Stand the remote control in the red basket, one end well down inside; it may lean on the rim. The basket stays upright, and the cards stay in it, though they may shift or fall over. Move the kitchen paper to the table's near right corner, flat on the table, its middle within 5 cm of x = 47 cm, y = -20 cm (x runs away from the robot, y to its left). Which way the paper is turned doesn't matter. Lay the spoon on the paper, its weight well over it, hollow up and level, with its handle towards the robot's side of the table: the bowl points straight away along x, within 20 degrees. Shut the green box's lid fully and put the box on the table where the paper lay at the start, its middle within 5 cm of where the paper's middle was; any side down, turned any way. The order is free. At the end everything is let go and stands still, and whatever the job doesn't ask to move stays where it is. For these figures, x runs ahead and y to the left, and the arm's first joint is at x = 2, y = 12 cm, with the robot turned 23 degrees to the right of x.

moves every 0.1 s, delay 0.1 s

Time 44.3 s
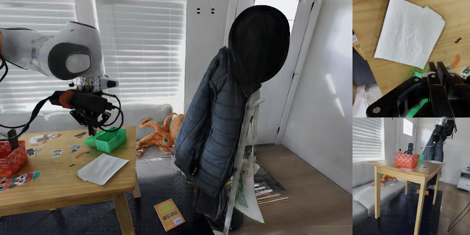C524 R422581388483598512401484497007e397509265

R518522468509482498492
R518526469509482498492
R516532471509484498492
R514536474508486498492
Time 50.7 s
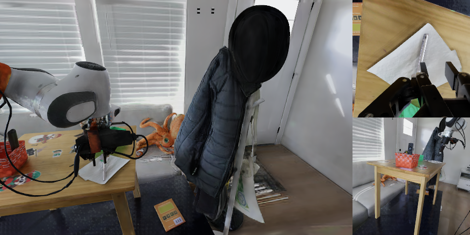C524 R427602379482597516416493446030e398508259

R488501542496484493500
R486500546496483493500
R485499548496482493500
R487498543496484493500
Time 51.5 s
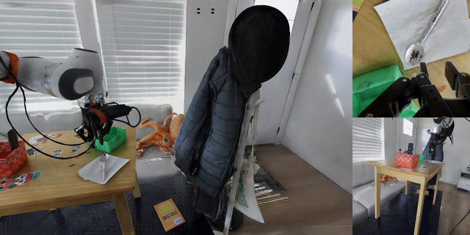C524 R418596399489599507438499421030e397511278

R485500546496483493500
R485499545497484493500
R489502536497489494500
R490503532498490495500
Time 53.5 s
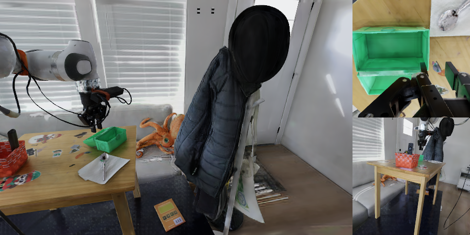C524 R410593419499600499465499406030e394521300

R498503504
hold
R501498500
R501498499
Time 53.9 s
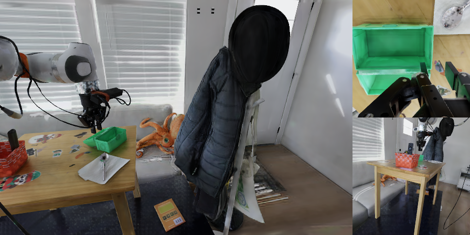C524 R410594420500600499466499406030e394522301

R501498499
R501499498
R501500498
R501500498
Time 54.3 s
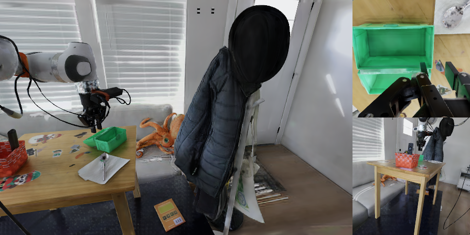C524 R410594421500600499465500406030e394522301

R501500498
R501500498
R501500498
R500500498
R500500498
R499500498
R499500498
R499512498
R498522499
R498527500500501500500
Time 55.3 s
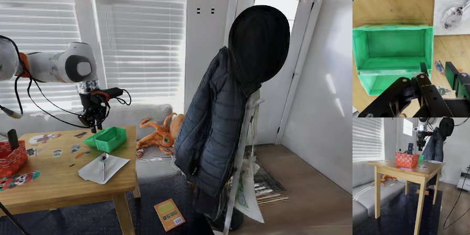C524 R410594420500600499465499407030e394522301

R498528501
R497526503
R497522504
R496519505502501500500
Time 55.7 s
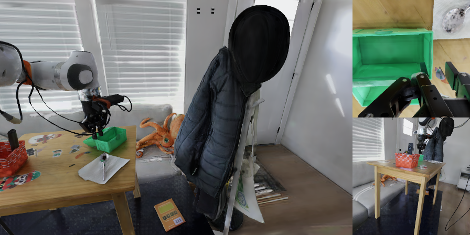C524 R410602419500600498464498407030e394522301

R496516506
R496514506
R496513506
R496513506
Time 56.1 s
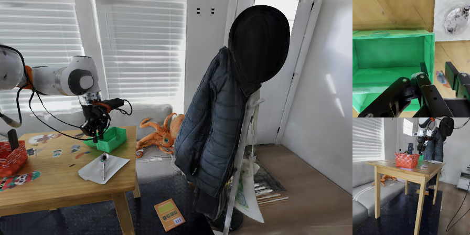C524 R410606419500600498463498407030e394522301

R496513506
R497511507
R497508507
R497506507
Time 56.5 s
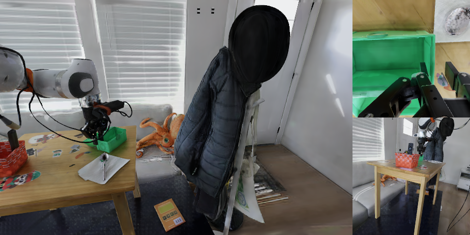C524 R410608419500600498463498407030e394522301

R497505507
R497505507501500500469
R497505507501500500469
R497505507501501500472
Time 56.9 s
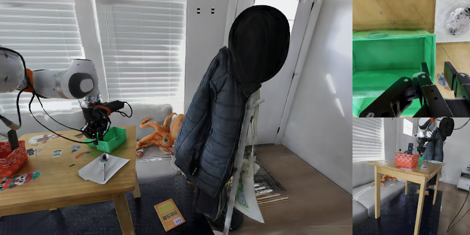C524 R410608419500600499463499407022e394522301

R498504506501501500482
R498502504500500500492
R499502502
R500502501
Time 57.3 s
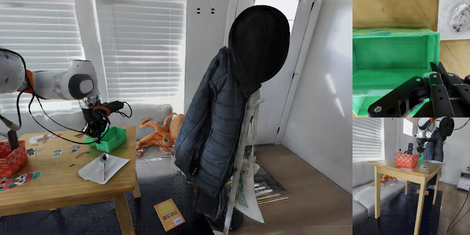C524 R410608420500600500463500407004e393523302

R500502501
R500502501
R500502501
hold
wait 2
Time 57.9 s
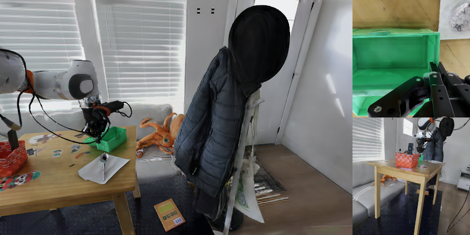C524 R410609421500600500463500407004e393523302

R500502498
R500501498
R500501498
R500501498
R500501498
R500501498
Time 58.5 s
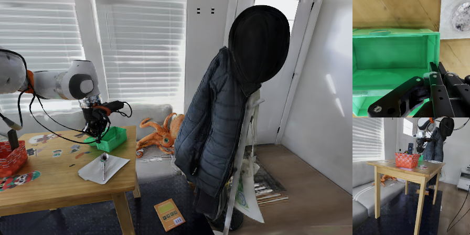C524 R409609421500600500463500407004e393523303

R500501498
R500501498
R500501498
R500501498
R500501498
R500501498
R493488499500503500496
R487474501500506500496
R479472503500514500496
R473473507501521500496
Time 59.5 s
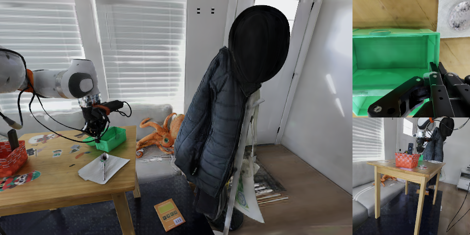C524 R407607420500600497460497408004e393523303

R472477512503526500496
R473479514504529499496
R475479515504530499496
R476479515504531498496
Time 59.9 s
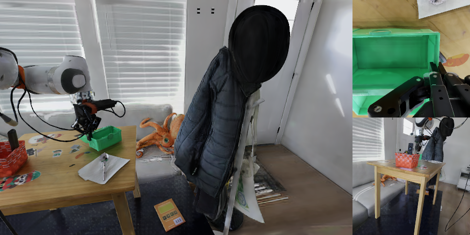C524 R398605421499600496439497421004e390524304

R477478515504531498496
R477479515504531499496
R478479515504531499496
R480479515504531499496
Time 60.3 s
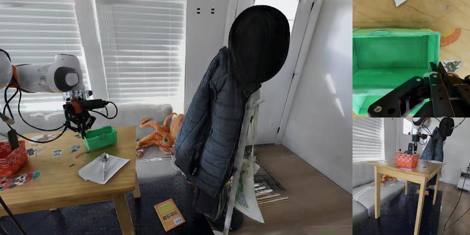C524 R390604424499600496419497441004e388526306

R482480515503530498496
R483480515503530498496
R484481515504531499496
R484482515504531499496
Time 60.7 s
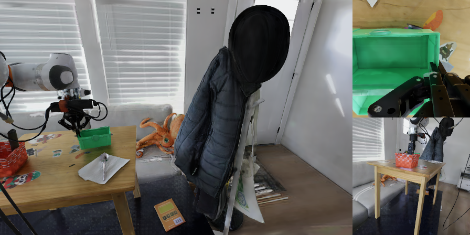C524 R384603426499600496406498465004e385528308

R486482514504531499496
R487482514504531498496
R488482514504531498496
R488482514504531498496
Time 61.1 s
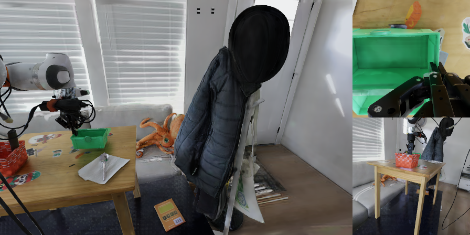C524 R380603428499600496401499489004e383530310

R489483513504531499496
R490483513504531499496
R491484511503530499496
R492484510503530499496
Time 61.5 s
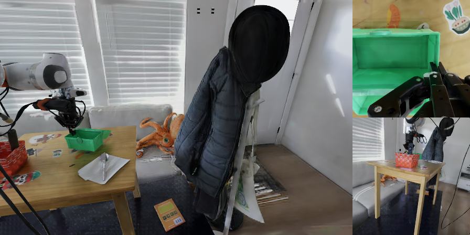C524 R376604430499600497401500517004e381532312

R493484509503531498496
R493485509504531498496
R494485508504531498496
R495486506504531499496
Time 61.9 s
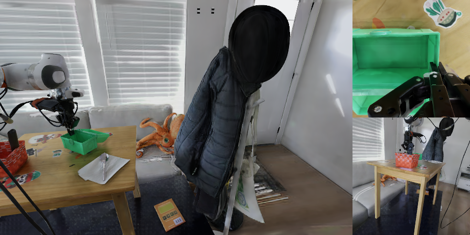C524 R373604431500600497411501546004e379534314

R496486505504531499496
R497487504504531499496
R498488503504531499496
R498489502504531499496
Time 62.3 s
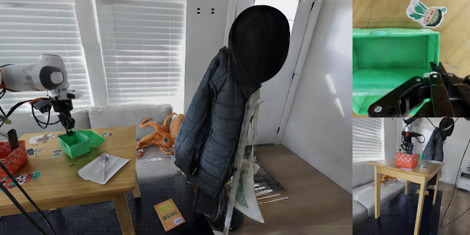C524 R371605431500600497428502569004e378534314

R498490501504531499496
R498491500504531500496
R500494500504531500496
R501496500504529500496
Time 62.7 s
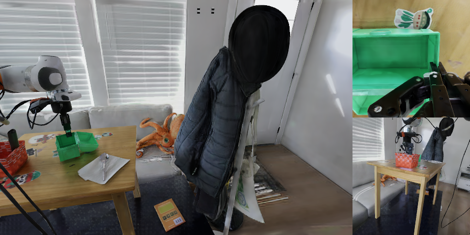C524 R370607431500600496450504586004e377535314

R502495501504522500496
R502495503505516500496
R503495504505511500496
R503496504506509500496
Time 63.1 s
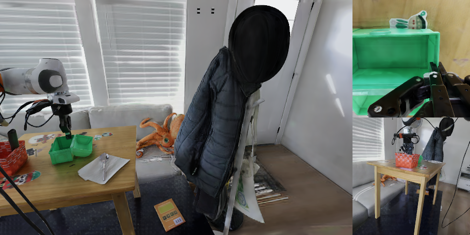C524 R371609430501600495464504593004e376535314

R503499504505508500496
R503499503505507500496
R503499503505506501496
R503499503505505501496
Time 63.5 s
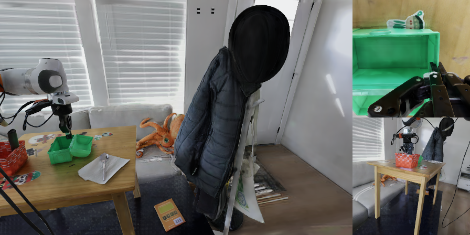C524 R371609430501600496467504594004e376534313

R503499503505504501496
R503499502505504500496
R503499502504504500496
R503499502504504500496
R503499502504504500496
R503499503504504500496
R503499502504503500496
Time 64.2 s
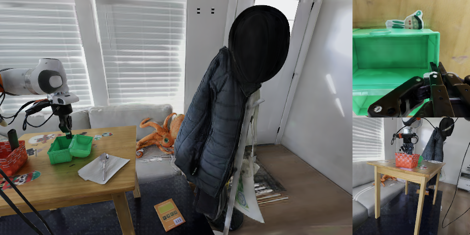C524 R371609431500600497469503595004e376534313

R503499500503502500496
R502499499
R502499498
R501499498
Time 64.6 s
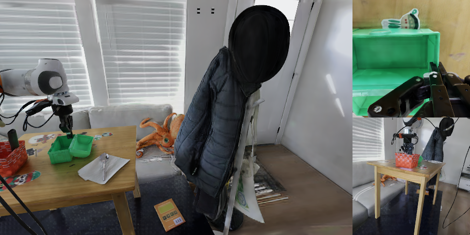C524 R371609431500600500470500596004e376533312

hold
hold
hold
R501500499499500500529
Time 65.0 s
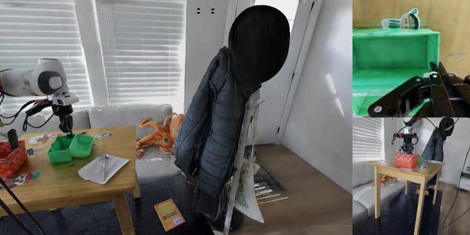C524 R371608431500600500470500596004e376532311

R500499499500500500529
R500499500500500500528
R499495502500500500519
R499493503501500500509
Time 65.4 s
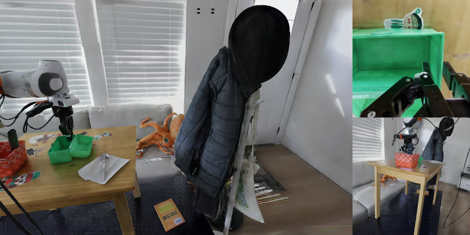C524 R372610430500600499471501596032e376532311

R499493503
R499493503
R499495503
R499497502
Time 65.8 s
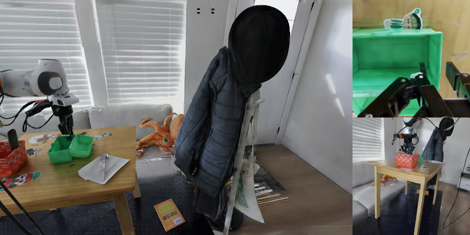C524 R372609430500600500471500596033e376532311

hold
hold
hold
hold
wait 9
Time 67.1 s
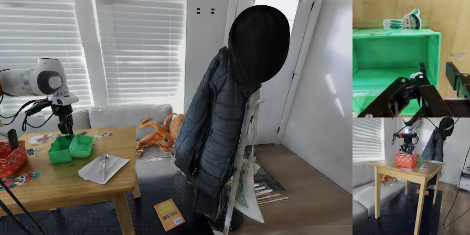C524 R371608431500600500471500596033e376532311

hold
hold
hold
R502486500498500508500
R503472500495500515500
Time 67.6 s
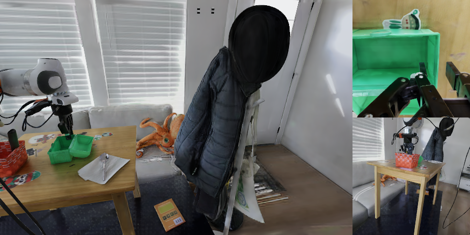C524 R371608430500600499471500596033e377532312

R508469495494500522500
R514472492494499526500
R519484486494498528500
R520492481494498528500
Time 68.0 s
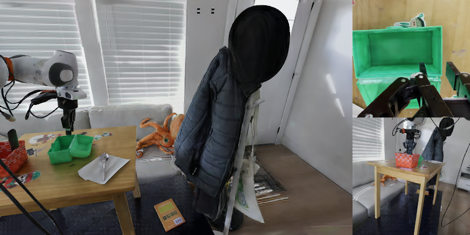C524 R376599427479597492473502596033e384533313

R519497478494498528500
R518498476494498528500
R518500475494498529500
R518502475494499529500
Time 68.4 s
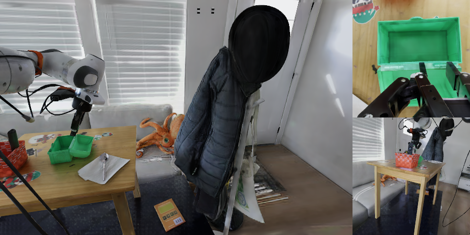C524 R383598421458589485472503596033e392534315

R519504475495499529500
R519506476495500529500
R517506477495500527500
R514506481496500524500
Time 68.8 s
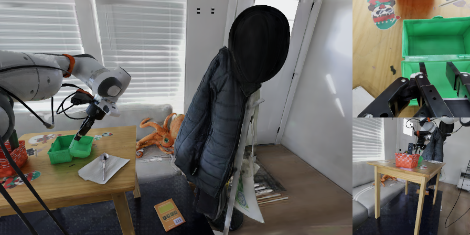C524 R392600412434571477471503596033e403537316

R510505485497501521500
R503503491499501515500
R501501494500501512500
R500500495500501511500
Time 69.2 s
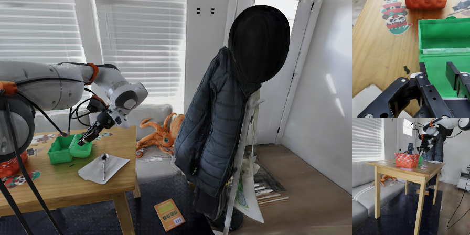C524 R396601408424560475470503595033e408540318

R501499495500501511500
R503500495500501511500
R505501495500501510500
R505501496500501510500
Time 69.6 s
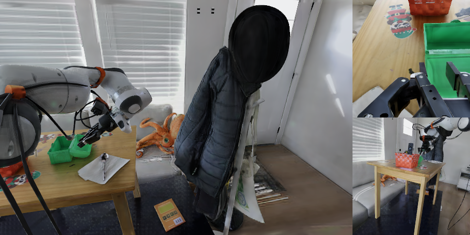C524 R397602405419552473470503595033e411542318

R504501497500502510500
R502500500501502508500
R500500502502502506500
R499499503502501504500
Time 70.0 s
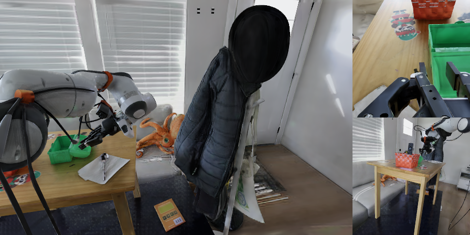C524 R399602403416547472470503595033e413543319

R497498504502501503500
R497498504502501503500
R498498504502502503500
R499499504502501502500
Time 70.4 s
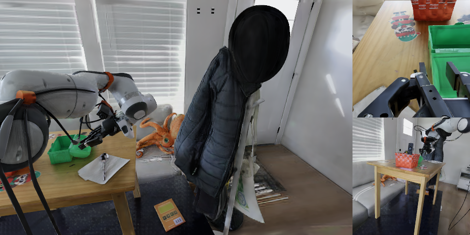C524 R398602404416546472470502595033e413543319

R500501503
R501502502
R500502501
hold
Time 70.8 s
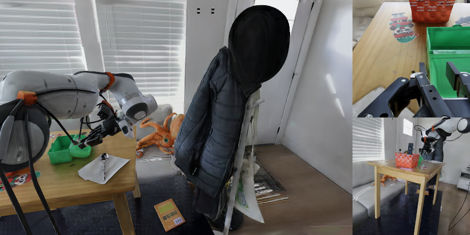C524 R398602404415545473470500595033e414543319

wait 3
R501506501
R502511501
R502515501
R503516501
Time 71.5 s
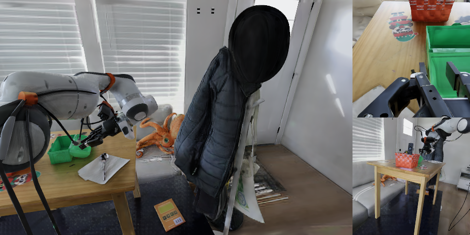C524 R399603405415545473470500595033e414544319

R503515500
R503513500
R502511500
R502511499
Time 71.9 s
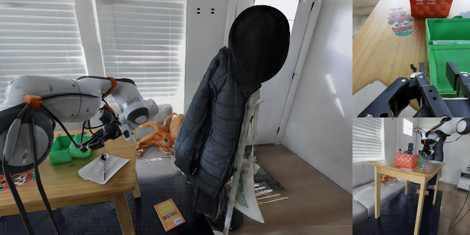C524 R399607405414545474470500596033e414546320

R501510499
R501508499
R501506498
R501504498
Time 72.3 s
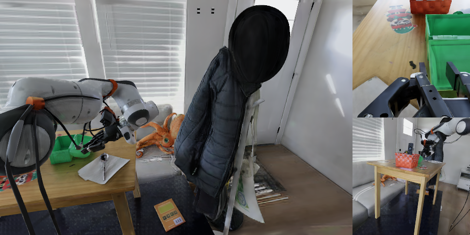C524 R399609405414545474470500596033e414546320

R501503498
R501503498
R501503498
R501502498500500499467
R501502497500500499467
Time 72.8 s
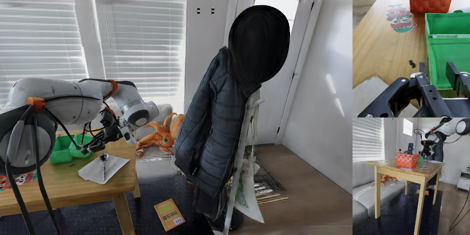C524 R399609405414545474471500596030e414546321

R501501497500500499470
R500500497500500499480
R500499498500500499490
R500498498500500499495
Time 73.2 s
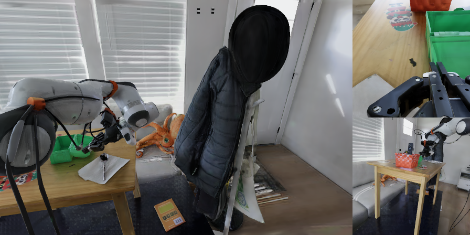C524 R399610405415545474471500596005e414546320

R500498498500500499495
R499498499500500500495
R499499499
hold
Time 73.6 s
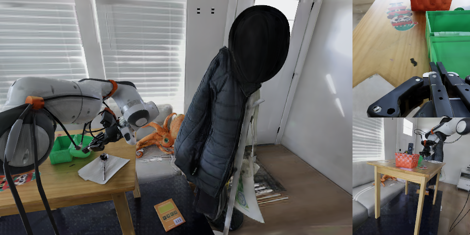C524 R400610405415546474471500596005e414545320

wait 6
R500495503502497493495
R502491506505494486495
R504487508507492479495
R506484511509490475495
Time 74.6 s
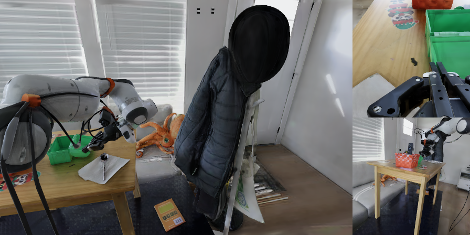C524 R400608405420553473467499594005e412543319

R506483512510490474495
R508484512511490474495
R508485512511490475495
R508486511511490476495
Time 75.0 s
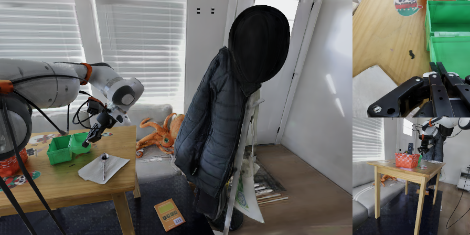C524 R400604408437572472459499591005e406538317

R506486510512491476495
R505486509513491477495
R503487507513491478495
R502487504513491478495
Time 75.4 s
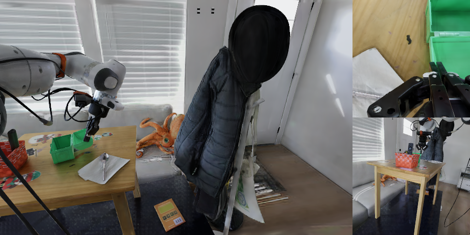C524 R401599412462590478449500586005e398532312

R501488502514491479495
R500488501514491479495
R499489499515490480495
R498489498515491481495
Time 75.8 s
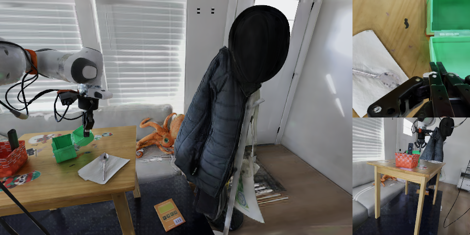C524 R400596415486598490440500580005e391524304

R498490496516491482495
R498491495516492482495
R497491494517493482495
R496492494517493483495
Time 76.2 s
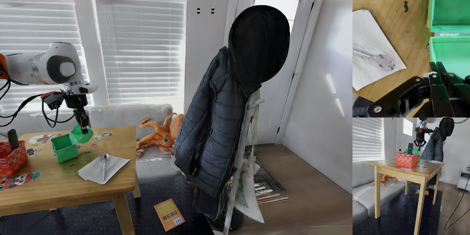C524 R399593416507600506431500573005e388517293

R496492494518493483495
R496492494518493484495
R496493494519493485495
R496493493520493486495
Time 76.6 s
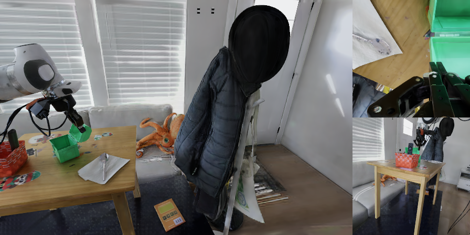C524 R397592416524594525424501565005e389512281

R496493493520493486495
R496494492521493487495
R497495493521493487495
R498495493521493488495
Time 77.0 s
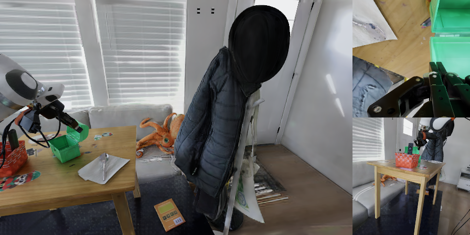C524 R394591415534583544419501558004e391510273

R499496494521493488495
R501496495522493489495
R504496496522494489495
R506497497523494490495
